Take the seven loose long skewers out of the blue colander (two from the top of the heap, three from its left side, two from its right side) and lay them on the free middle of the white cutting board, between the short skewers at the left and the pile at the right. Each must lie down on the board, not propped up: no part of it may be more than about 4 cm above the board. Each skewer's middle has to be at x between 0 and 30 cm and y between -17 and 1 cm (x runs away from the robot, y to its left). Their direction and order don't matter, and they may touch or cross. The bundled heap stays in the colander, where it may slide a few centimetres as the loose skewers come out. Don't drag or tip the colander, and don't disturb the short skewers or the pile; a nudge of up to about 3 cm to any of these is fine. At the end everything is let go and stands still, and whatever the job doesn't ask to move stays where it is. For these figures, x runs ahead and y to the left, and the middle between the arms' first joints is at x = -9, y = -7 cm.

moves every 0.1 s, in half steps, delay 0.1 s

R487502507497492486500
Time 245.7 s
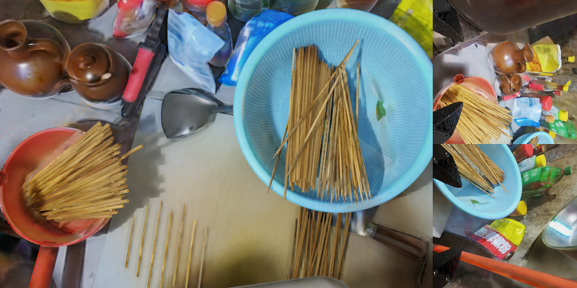C576 R596719297485558580599503517093e573710182 L400723292537560571589499454092e423701179

R475506514494482473500
R463508517492476469500
R463508517491476467500
R463508517490474469500
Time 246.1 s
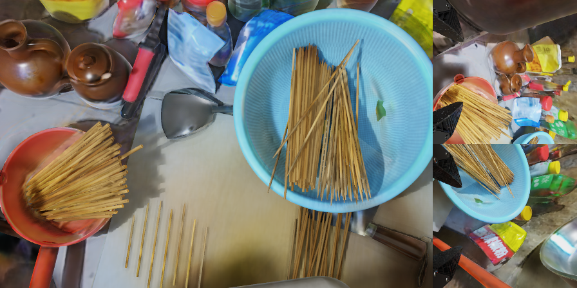C576 R592721300488565575594484529093e584707182 L400723292537560571589499454092e423701179

R462506519492474469500
R464506519492474469500
R462508519490474471500
R466506519490474471500
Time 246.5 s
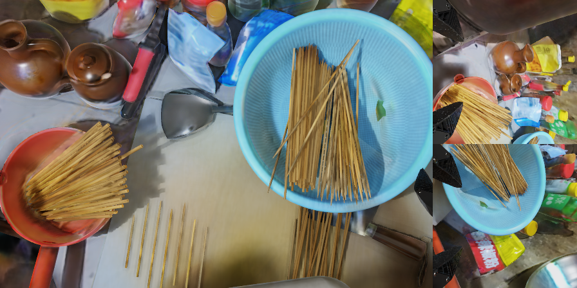C576 R586722303490571569584469544093e598702187 L400723292537560571589499454092e423701179

R466506519492472471500
R466506519492472471500e555464567
R467508517490472473500
R464508519488470473500
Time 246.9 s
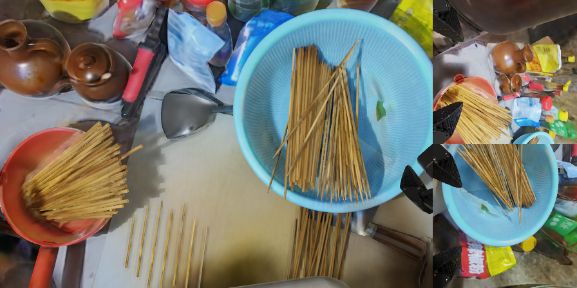C576 R578724307492578562564457563093e612693201 L400723292537560571589499454092e423701179

R470506520490470473500
R470504522492470473500e522464572
R470504520490470473500e511472569
R468508520488470475500
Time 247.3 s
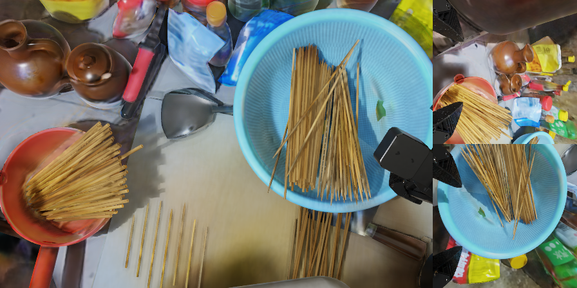C576 R572725310495584554541452578093e618685216 L400723292537560571589499454092e423701179

R472506522490470477500
R472504522490470477500
R474504520490470477500
R472504522490468479500
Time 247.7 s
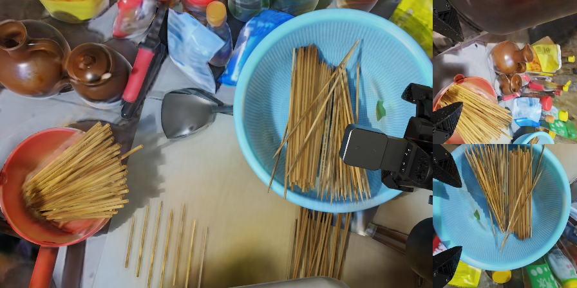C576 R566727314498589546515455588093e619681227 L400723292537560571589499454092e423701179

R470504522490468479500
R470504522489468481500
R470504522489468481500
R472504522487470481500
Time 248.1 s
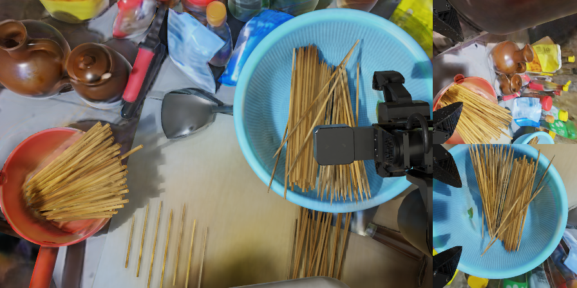C576 R561728317500592538487462592093e616678236 L400723292537560571589499454092e423701179

R470504522487468483500
R470504522487468485500
R472504520487468485500
R470504520487468485500e482468549
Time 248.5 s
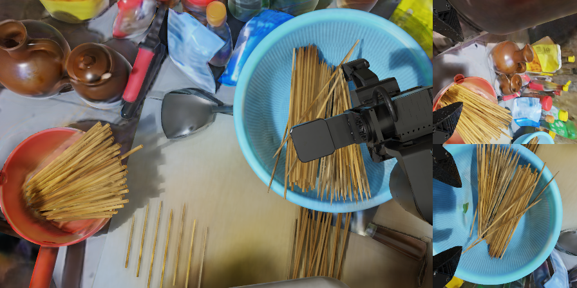C576 R555729320503595530465472589093e613675244 L400723292537560571589499454092e423701179

R472504522487466487500e482464551
R472502524489466487500
R474502524487468487500
R472504518487470489500
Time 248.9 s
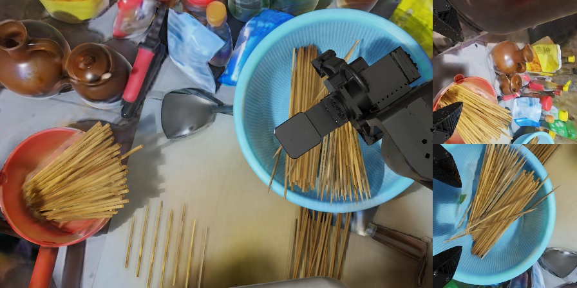C576 R549730324505597522442485580093e609670253 L400723292537560571589499454092e423701179

R478502518491474491500
R483502515493478493500e481466533
R491500509494490496500e492466523
R497498510496492496500
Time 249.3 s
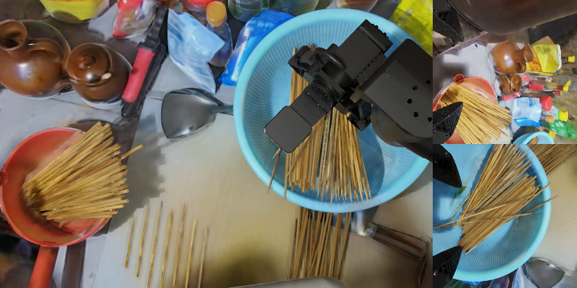C576 R544731327507598516428494569093e604666259 L400723292537560571589499454092e423701179

R491502507496488496500
R489502507496488498500
R489502507494488498500
R491502507494488496500e484472521
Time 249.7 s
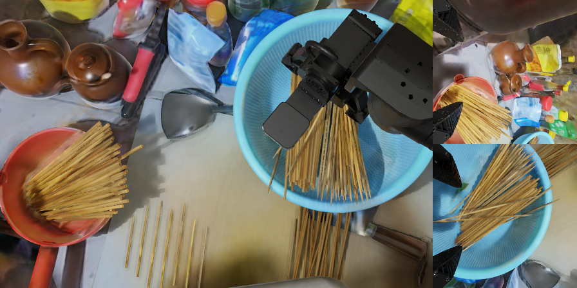C576 R543732328508599513423498564093e602663262 L400723292537560571589499454092e423701179

R489500507496490496500e486470521
R497498508498494498500
hold
hold
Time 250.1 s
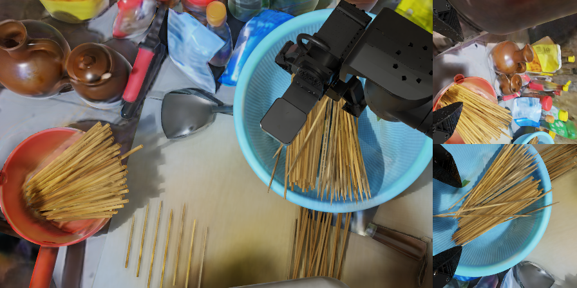C576 R541732329509599511419500559093e600659265 L400723292537560571589499454092e423701179

hold
hold
R482512476496500498460
R465524455492500497460
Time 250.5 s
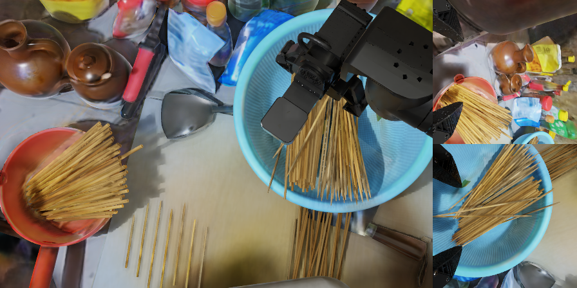C576 R541732328509599511420501560088e599660265 L400723292537560571589499454092e423701179

R460530449492498499460
R464532449492500499460
R462532445490500499460e483504509
R460530447490498499468e483498511
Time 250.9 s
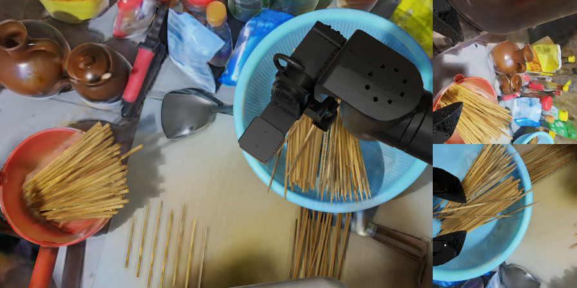C576 R533738318510599504420505560033e596663266 L400723292537560571589499454092e423701179

R471536458494498498482
R471546460494500498493
R477546462492500497500
R488538477
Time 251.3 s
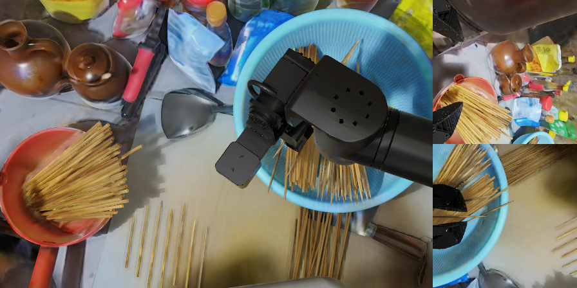C576 R528744311511599501420509559015e593664267 L400723292537560571589499454092e423701179

R502534496e496498502
R504528498e500492504
R506516500
R502506500
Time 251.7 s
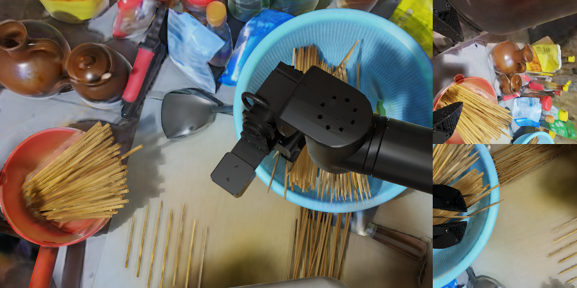C576 R527751309511599499420510559015e592665268 L400723292537560571589499454092e423701179

R502504498
R500502498500500500486
R500502500500500500486
R500502500500500500491
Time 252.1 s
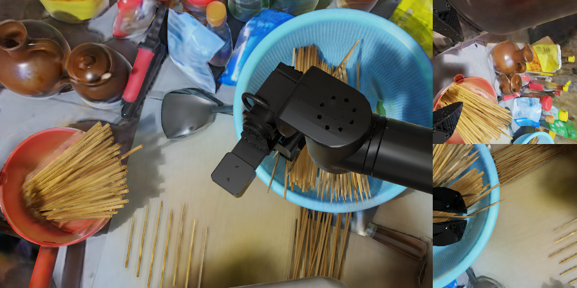C576 R528751309511599499420510559003e592665268 L400723292537560571589499454092e423701179

hold
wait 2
R500458498496500506498
R500414498489500509498
R501428510496500506498
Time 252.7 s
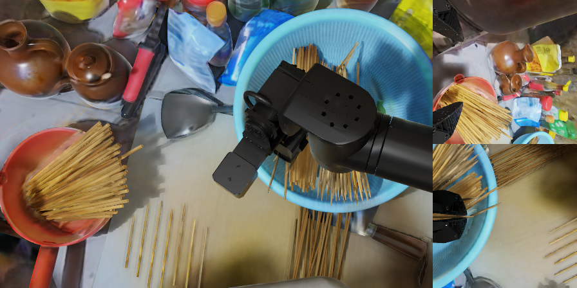C576 R528747307510599495420511559003e593664268 L400723292537560571589499454092e423701179

R499470512e504478504
hold
hold
hold
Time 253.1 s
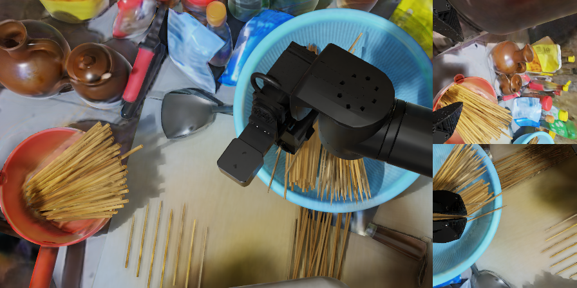C576 R528741309508600495419510559003e594660268 L400723292537560571589499454092e423701179

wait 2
R496456496500498500498
R491414489500494500498
R472424478504482504498
R461456461504472506498
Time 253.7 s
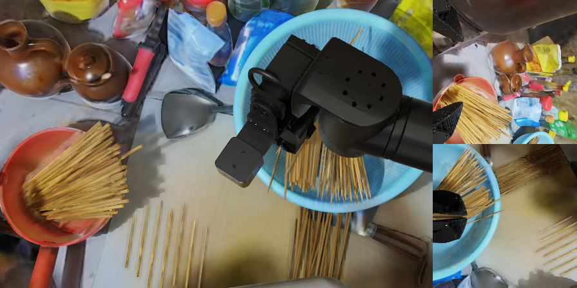C576 R526731307508600495417510556003e595656269 L400723292537560571589499454092e423701179

R471484464500478504498e499468508
R471498464502476502498e493468511
R465506457504470500498
R469508459500476502498
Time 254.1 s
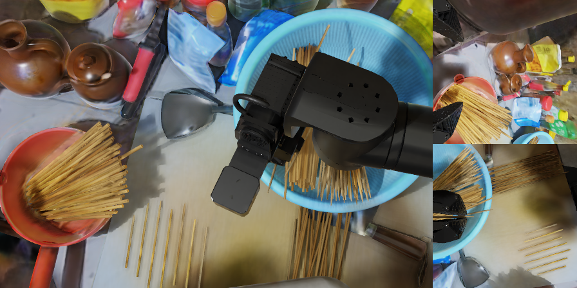C576 R518728298506600498407506537003e594651270 L400723292537560571589499454092e423701179

R469510461500478502498
R462514453502470504498
R467512457500476502498e483488511
R473518460500480502498e483490509
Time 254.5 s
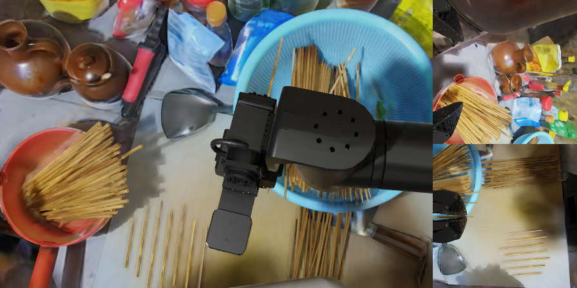C576 R511730289504600498402504521003e592652272 L400723292537560571589499454092e423701179

R469522457502474502498
R474524454500476502498
R483536457498482502498
R490550455500482502498
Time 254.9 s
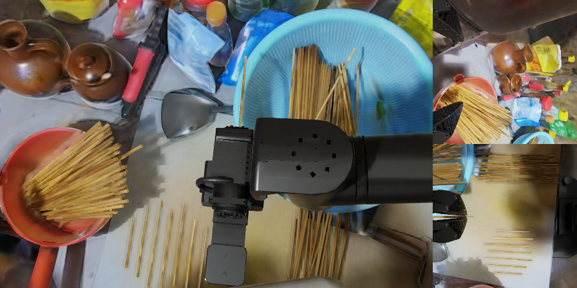C576 R507734284502600501400502509003e589652273 L400723292537560571589499454092e423701179

R490558447498482500498
R498562452498488500498
R505566458498492500498
R511566459
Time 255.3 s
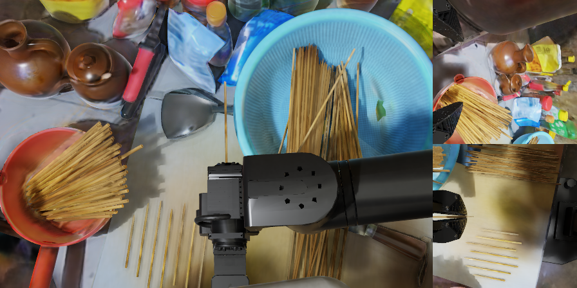C576 R505745276501600501400501499003e587657272 L400723292537560571589499454092e423701179

R511566461498496500498
R509568461498494502498e505546482
R511568461498494500498e504546480
R513568459498496500498
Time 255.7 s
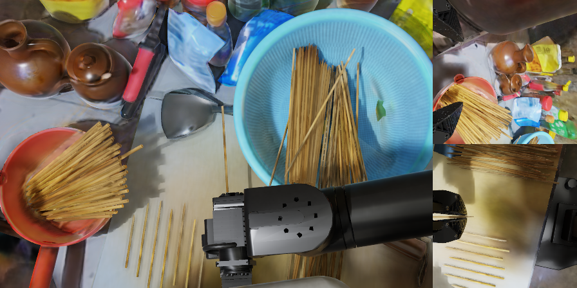C576 R507759268501600501400501494003e588665269 L400723292537560571589499454092e423701179

R511568461498496500498
R513568461498496500498
R508552477
R503536486
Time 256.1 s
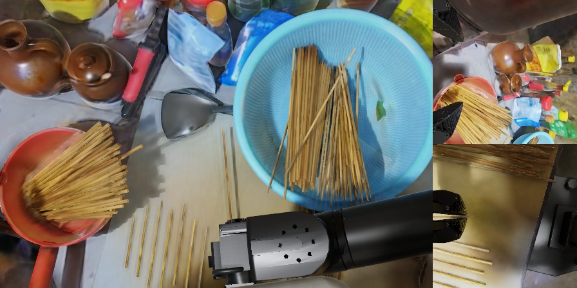C576 R509771262500600501400500492003e588671267 L400723292537560571589499454092e423701179

R500516498500500500514
R500506498500498498513
R500502498500498500510
hold
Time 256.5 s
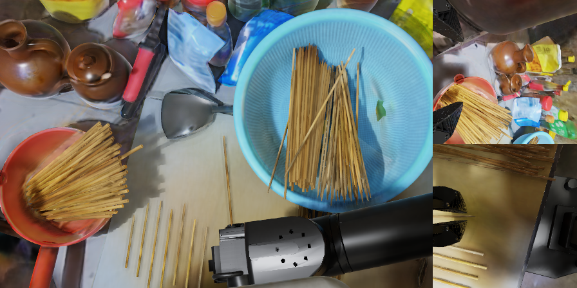C576 R509773262500600501400500491014e587672267 L400723292537560571589499454092e423701179

hold
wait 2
R503460518500504498500
R505418539502508498500
R497434538506506502500e520478502
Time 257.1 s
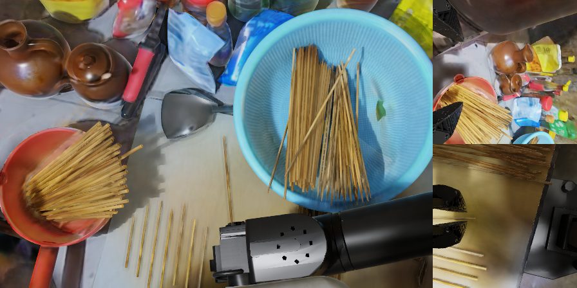C576 R510766264502600500400502494014e588670267 L400723292537560571589499454092e423701179

R497476518e510498497
hold
hold
R504460522500504500500
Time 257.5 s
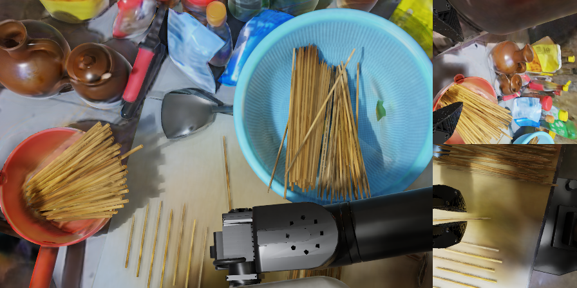C576 R510763267501600502400501495014e591667267 L400723292537560571589499454092e423701179

R510422547502508500500
R520410580508514501500
R529420587510516499500
R534444579508514499500
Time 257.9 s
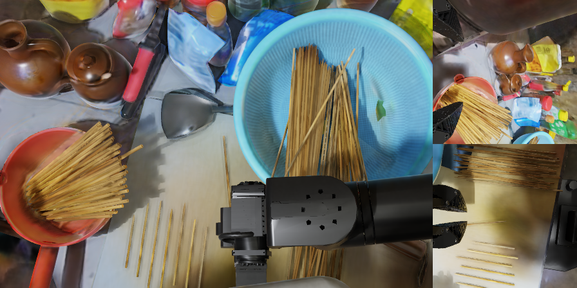C576 R514748278502600504400502503014e595661267 L400723292537560571589499454092e423701179

R532462571508512501500
R535472569506514498500e523490490
R521480544504510498500e513498493
R521490542504510500500
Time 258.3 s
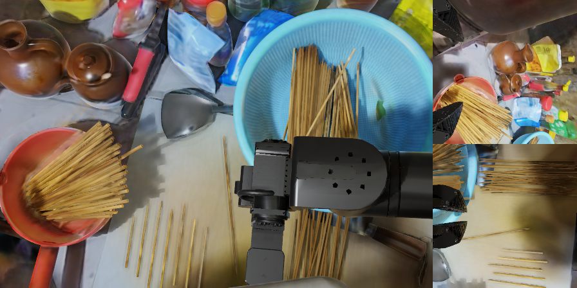C576 R520742290503600508401503511014e599656266 L400723292537560571589499454092e423701179

R532494549504512500500
R543492566506516498500
R525492544506510500500
R525494544504510500500
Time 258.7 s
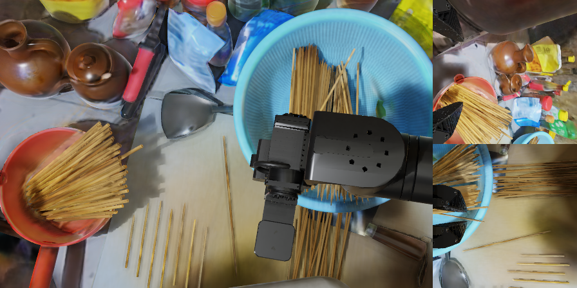C576 R527742299505599511402502519014e602655265 L400723292537560571589499454092e423701179

R532496555504512498500
R543494570508516499500
R525496542506510500500e506504494
R527496542504510500500e506506494
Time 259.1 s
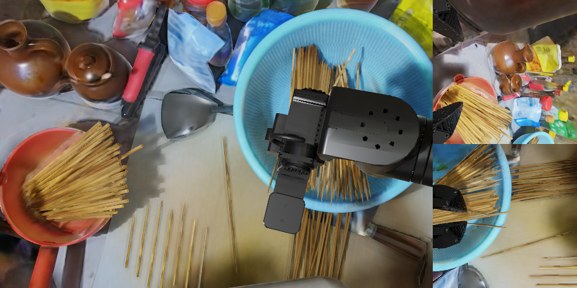C576 R533741309506599514404502527014e603654264 L400723292537560571589499454092e423701179

R532498551504512500500
R545496566506516498500
R527496542504508498500
R525494544504508498500
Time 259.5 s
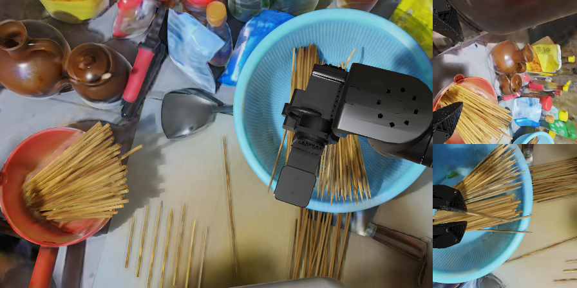C576 R539741317508598515406502533014e604654264 L400723292537560571589499454092e423701179

R532496555506512500500
R537494563506514500500
R525494542504510498500
R517494535504508498500
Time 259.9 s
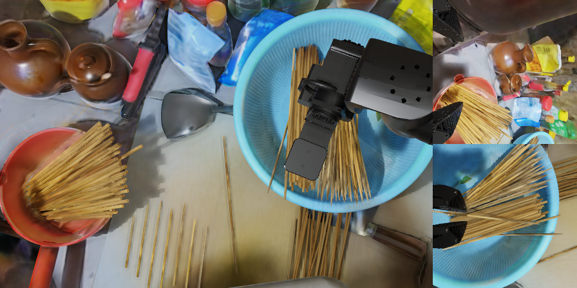C576 R546741327510598518409502541014e603653264 L400723292537560571589499454092e423701179

R515496533504506500500
R519494536504506500500e496508500
R514494529504506500500e496508502
R508498521
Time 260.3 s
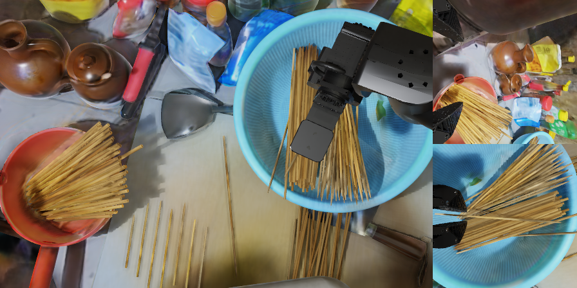C576 R549740333511597520410501545014e603653265 L400723292537560571589499454092e423701179

R507500515500504500500
R505498514
R503498512502502500500
R503496512
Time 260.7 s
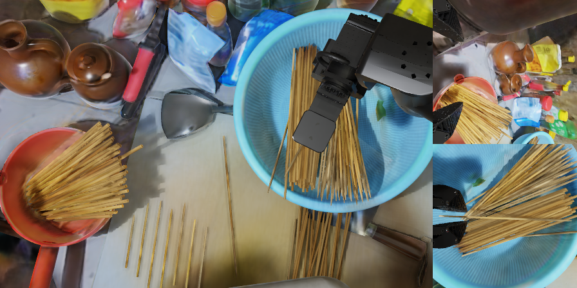C576 R551740335512597520411501546014e602654265 L400723292537560571589499454092e423701179

R505496514502502500500
R507496515
R501496510
R498496506
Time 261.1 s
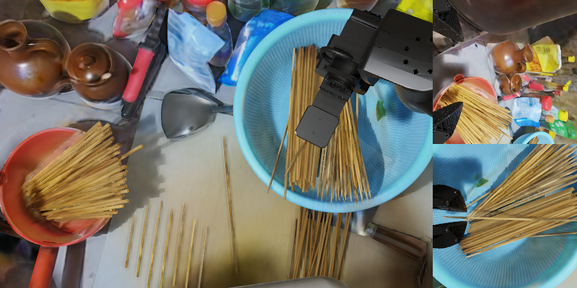C576 R552740337512597520412501547014e602654265 L400723292537560571589499454092e423701179

R496496504
R496496504
R496496504
R498498502
hold
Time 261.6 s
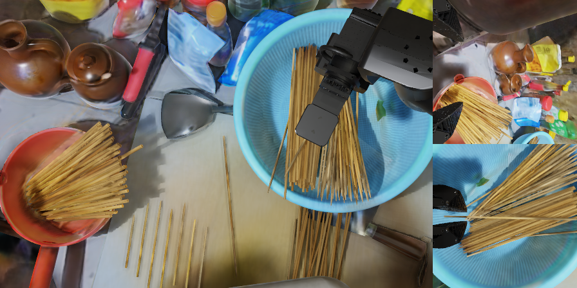C576 R552740337512597520412501547014e601654266 L400723292537560571589499454092e423701179

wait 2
R504526506502504500500
R507550513
R510548503
R508534497
